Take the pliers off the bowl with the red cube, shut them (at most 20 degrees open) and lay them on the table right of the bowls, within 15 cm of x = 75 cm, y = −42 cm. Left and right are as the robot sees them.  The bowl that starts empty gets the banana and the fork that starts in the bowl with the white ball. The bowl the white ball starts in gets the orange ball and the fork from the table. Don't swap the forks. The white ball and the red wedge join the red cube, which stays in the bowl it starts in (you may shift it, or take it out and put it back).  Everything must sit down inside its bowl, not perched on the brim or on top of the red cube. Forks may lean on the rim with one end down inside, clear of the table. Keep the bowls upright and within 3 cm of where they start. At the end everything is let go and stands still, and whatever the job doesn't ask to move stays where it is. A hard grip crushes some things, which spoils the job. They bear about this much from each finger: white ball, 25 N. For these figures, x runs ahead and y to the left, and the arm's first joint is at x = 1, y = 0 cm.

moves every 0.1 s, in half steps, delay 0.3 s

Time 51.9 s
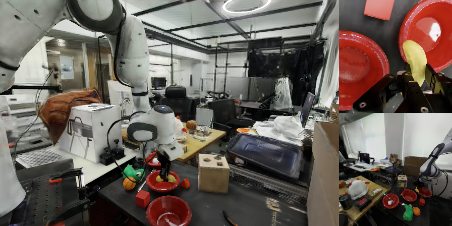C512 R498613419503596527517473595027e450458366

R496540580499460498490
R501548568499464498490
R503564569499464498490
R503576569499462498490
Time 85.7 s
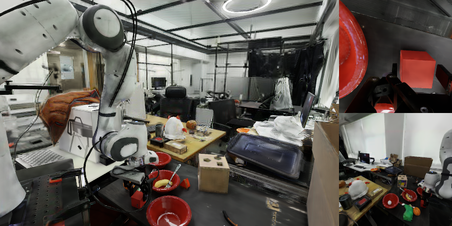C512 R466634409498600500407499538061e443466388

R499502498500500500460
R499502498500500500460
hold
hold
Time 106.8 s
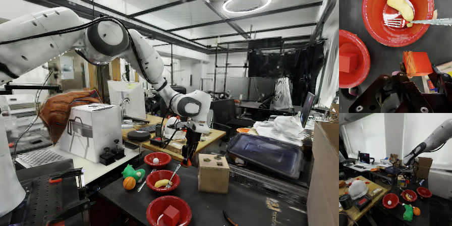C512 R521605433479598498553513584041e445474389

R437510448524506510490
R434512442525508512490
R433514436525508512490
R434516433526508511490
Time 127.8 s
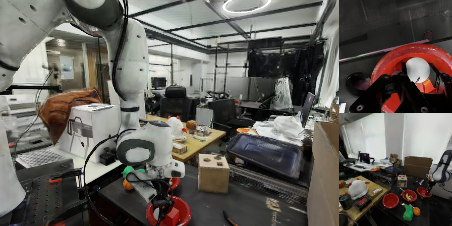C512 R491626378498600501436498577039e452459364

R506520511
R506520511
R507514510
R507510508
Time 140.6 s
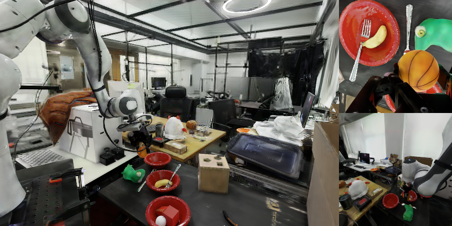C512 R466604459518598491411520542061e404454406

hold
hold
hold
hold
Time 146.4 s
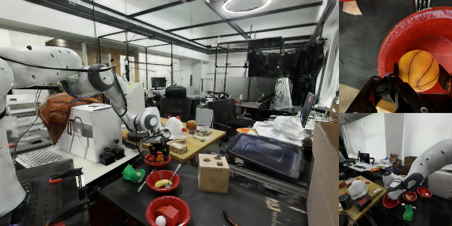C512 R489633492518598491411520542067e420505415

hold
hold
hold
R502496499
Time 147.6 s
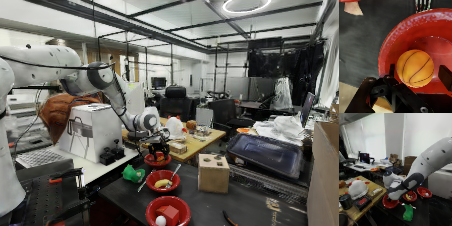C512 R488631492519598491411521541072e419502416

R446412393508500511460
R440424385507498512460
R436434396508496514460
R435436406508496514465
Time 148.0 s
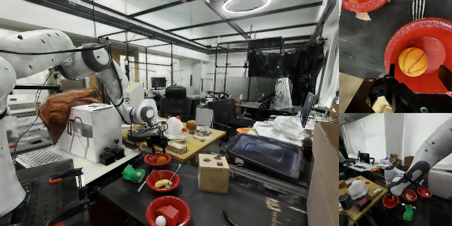C512 R486618488519598494412520543070e416485415

R436436412510494515474
R443436420510494515483
R448434421512494514492
R452432424514496513500
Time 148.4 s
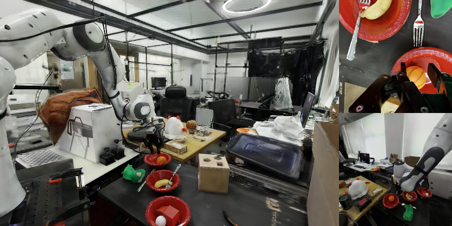C512 R479609472516599497411516543031e414466409

R456432428513496511500
R456432428513496511500
R458432432513494511500
R462436439512494509500
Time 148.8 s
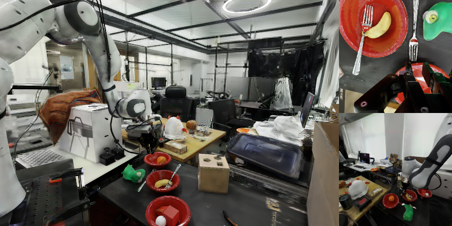C512 R474604461512599500410511543023e415455402

R472444456511494508500
R474432453513494507500
R475418445514494508500
R482430459513496507500
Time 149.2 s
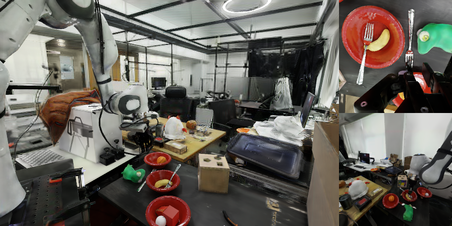C512 R469596448508600504410505543023e415444392

R492442477509496504500
R498460496508496502500
R499476510505496502500
R501484515505496502500
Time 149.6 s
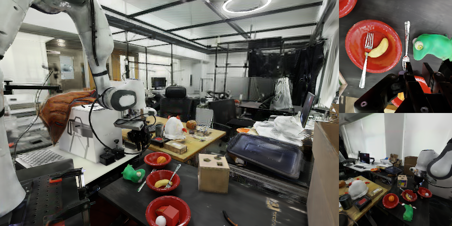C512 R466590441505600508409501542023e415437384

R505488518
R509488516
R511490512
R509492509
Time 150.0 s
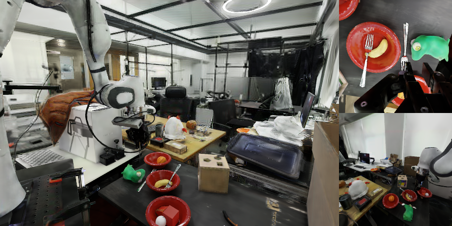C512 R464587440504599509409500542023e414435381

R506496506
R502500504
hold
R498504501
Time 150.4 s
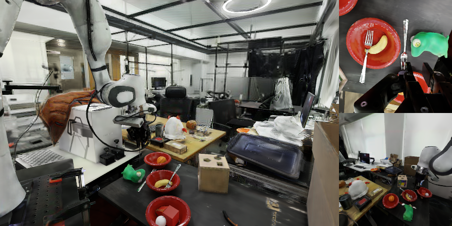C512 R465586441504599511409499541023e414434380

R497504499
R497504499
R499504498
R499504498
R499504498
R499504498
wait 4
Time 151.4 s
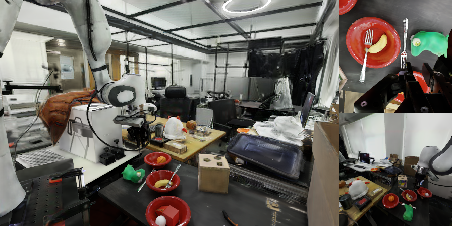C512 R465586442504599511409499541023e414434380

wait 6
R500530496498502501500
R497558490496504502500
R498582488494504501500
R499598485494506501500
R500604487496506500500
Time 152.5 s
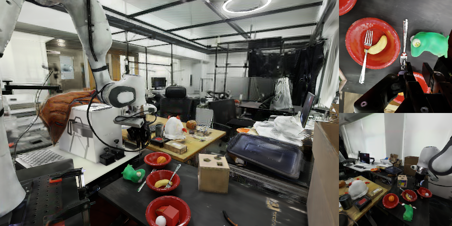C512 R465587441503599510409499541023e415435381

R499606485497508499500
R502580492501506497500
R501578493501506497500
R498580492501508497500
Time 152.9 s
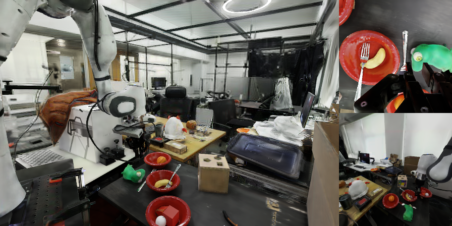C512 R463600437501600505409498542023e420442387

R495588491499508498500
R497572495501508497500
R497578499503506496500
R499580503504506498500
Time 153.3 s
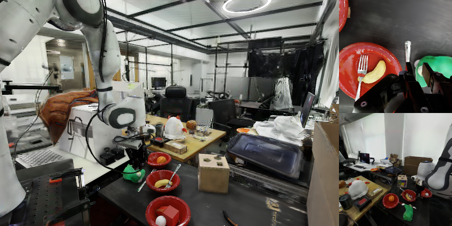C512 R462612434500600503410499544023e424450392

R501574506504506498500
R502570508505506497500
R506562511505504497500
R505554513505504497500
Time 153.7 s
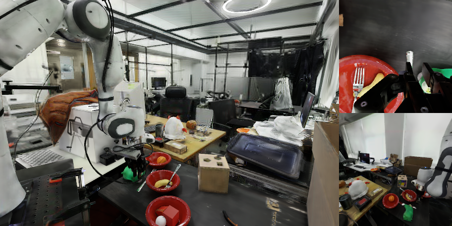C512 R461623432500600501411499545023e428458397

R505544513505504497500
R502536512507504496500
R500528509507504496500
R497524506507504496500
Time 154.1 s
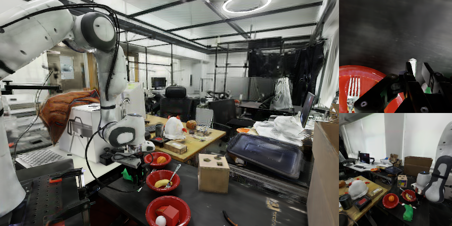C512 R461632431499600500411499545023e431466400

R497520506505504497500
R497520506505504497500
R497518506505502497500
R498514505505504497500
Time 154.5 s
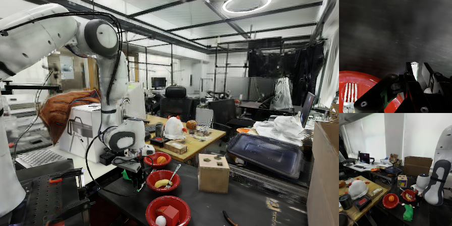C512 R461636431499600500411499546023e432470401

R499508507505504497500
R499504507507504496500
R500500509507504496500
R499500507505502497500
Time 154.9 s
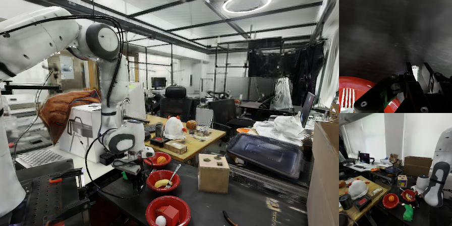C512 R461639431499600500411499546023e433472401

R499500507505502497500
R497500504
hold
R496498497
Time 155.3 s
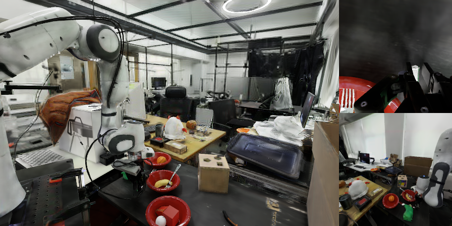C512 R461639432500600501411499546023e433473401

R496498497
R496496497
R496496497
R499496498
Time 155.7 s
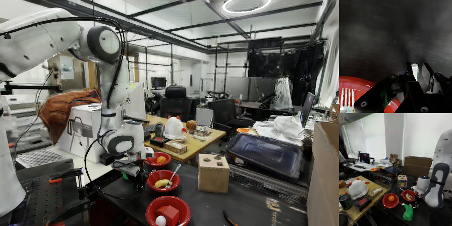C512 R461639432501600503412499547023e434473401

R499496498
R501496497
R502496499
R504496498
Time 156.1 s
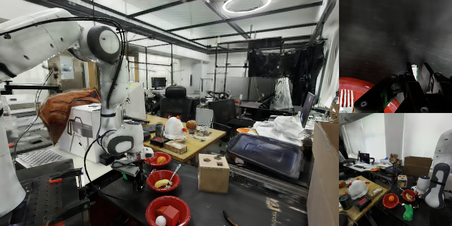C512 R461640432501600503412499547023e434473401

R505498497
R505500497
R504504498
R502506499
R502508499
R500508500
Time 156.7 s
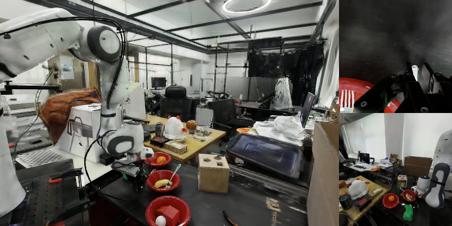C512 R461640432501600503412499547023e434474401

R500510500
R500510500
R500510500
R500510500
R500510500
R501510502500500500476
R503508501500500500476
R504506503500500500480
R505504504500500500489
R506504506
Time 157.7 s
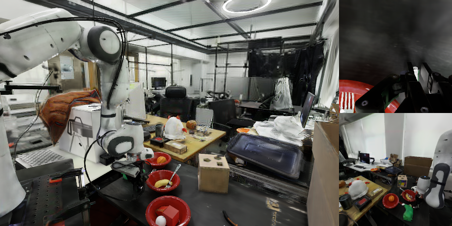C512 R461640431500600503412499547015e434474401

R505502504
R504502503
hold
hold
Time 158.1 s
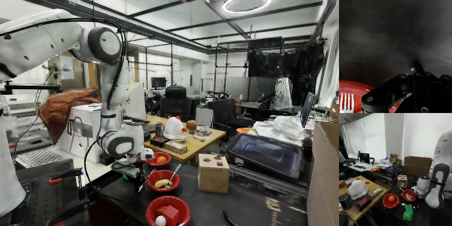C512 R461641431501600503412499547000e434474401

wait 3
R492498489
R484496479
R482490471
R476482465500496500500
R474470462500492500500
R474456462500490500500
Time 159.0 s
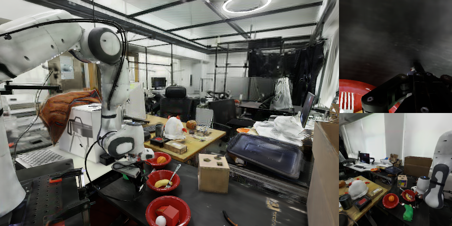C512 R461641431501600503412499547000e435475401

R486432478500490500500
R499410494502492499500
R502416499502494499500
R497434495
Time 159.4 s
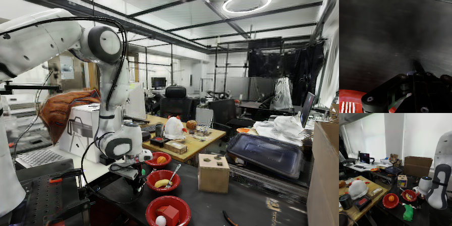C512 R459640427500600502411500545000e435473400

R491456487
R487472484
R487478484497496504500
R488480486
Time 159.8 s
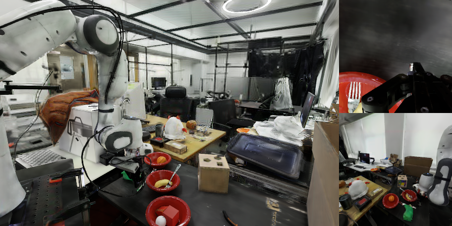C512 R461633429502600504411500545000e433467398

R492480489
R494482494
R496488497
R497494499
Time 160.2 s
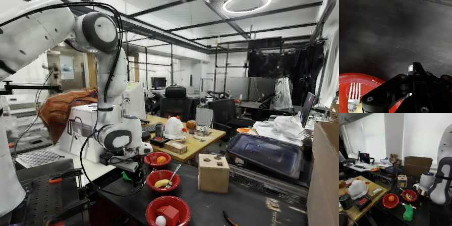C512 R460632428501600503410500544000e433465397

hold
R499504503
R500506504
R500506504
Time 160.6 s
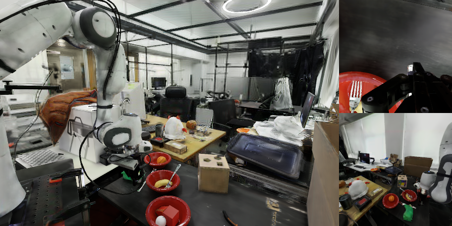C512 R459629427501600503410499543000e432463396

R500506504
R502506504
R502506504
R504506503
R504506503
R509516520497506499526
R516526537496510500526
R516526537496510500522
R514534534497510499514
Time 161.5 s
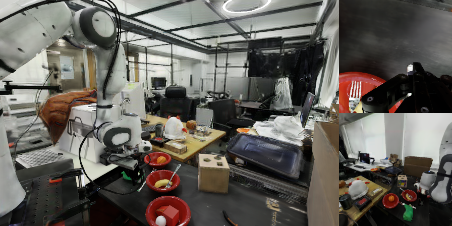C512 R459629427500600503410499543001e432463396

R512540526496510497505
R507546512496508497500
R504546507496508497500
R501542502498506496500
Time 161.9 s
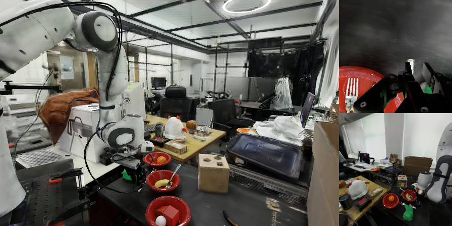C512 R461631431499600502411498545025e433466398

R504528503498506496500
R504522503500506496500
R505516504499506494500
R505514504499506494500
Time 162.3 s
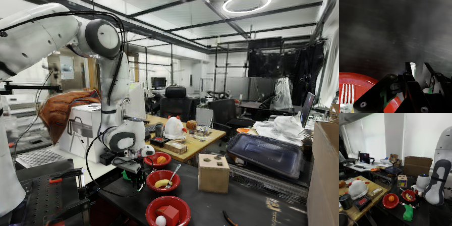C512 R460637432498600501411497545025e434470399

R505514504499506494500
R507514505501506493500
R507514505501506493500
R507514505501506493500
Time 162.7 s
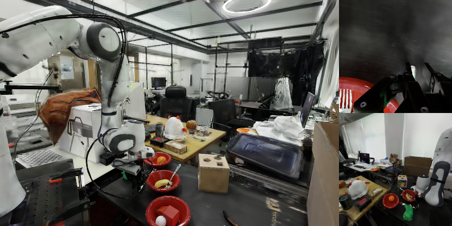C512 R460639431497600501411497545025e434472400

R507514505501506493500
R507514505501506493500
R508514507501506493500
R508512507501506493500
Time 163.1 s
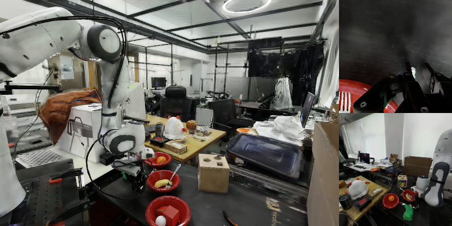C512 R460640431497600501411497545025e435473400

R508510507501506493500
R507508505501506493500
R507508505501506493500
R506508503501504493500
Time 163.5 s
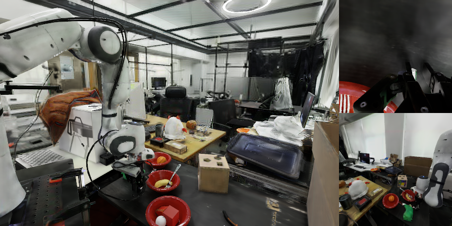C512 R460641431497600501411497545025e435474401

R505508502
R504508500
R501506497
R501506497
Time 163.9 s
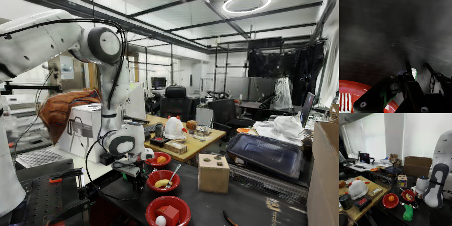C512 R460641432499600501412499547025e434474402

R501506497
R501506497
R501506497
R501506497
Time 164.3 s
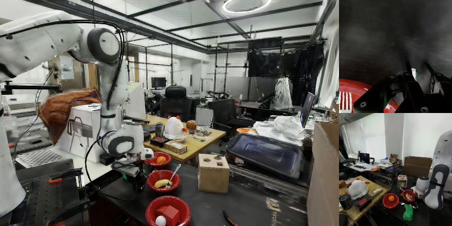C512 R461641433501600501412500548025e433475403

R501506497
R501506497
R501506497
R501506497499500503507
R501506497499500503507
R500506496499500503505
R499506494
R499504494
R499504494
R499504494
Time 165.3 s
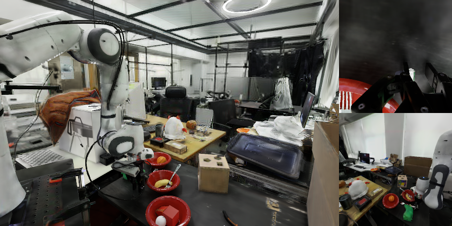C512 R461641433501600502412500548033e433475403

R499504494
R499504494
R499504494
R499506494
R499508494
R499510494
R499510494
R499510494
R499510494
R499510494
R499510494
R499510494
R499510494
R499510494
R499510494
R499510494
R499510494
R499510494
R499510494
R499510494
R490514482
R481518469
R473518455
R466520441
R460518431494500506500
R453518423490500510500
R449518419485500515500
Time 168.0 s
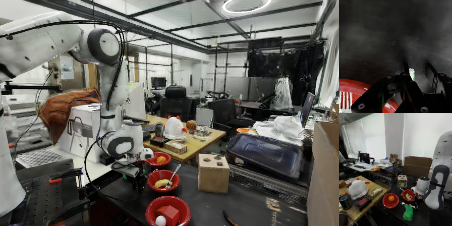C512 R461641432503600503412501548033e433475403

R445518412482500517500
R442518406480500518500
R438518404478500519500
R437516405478500519500
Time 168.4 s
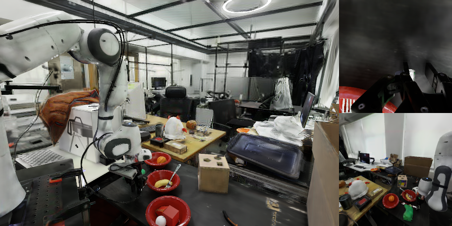C512 R460641429504600502412502548033e433475403

R436516407478500519500
R439516413478498519500
R440516419478498519500
R443514424480498518500
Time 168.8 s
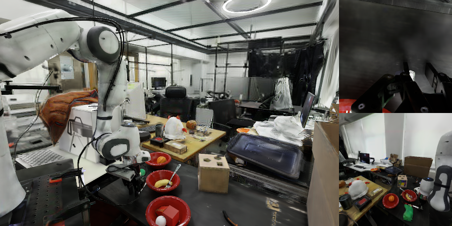C512 R458641424502600499412502548033e433474402

R445514425480498518500
R500500500500500500500
hold
R504502511
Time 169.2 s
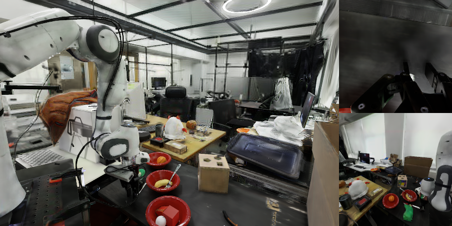C512 R457641421500600496412502548033e432473402

R504502511
R501504506497500504500
R499506503493500508500
R493508490489498513500
R484510479487498514500
R484510479489498513500
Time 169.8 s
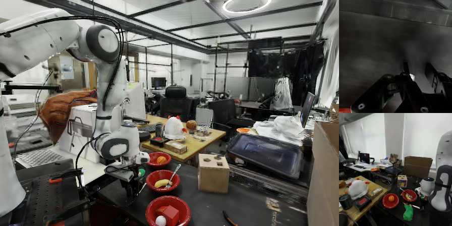C512 R457641421500600496412502548033e432473402

R480510472491498512500
R476510465489496513500
R473510458491496512500
R470510453491496512500
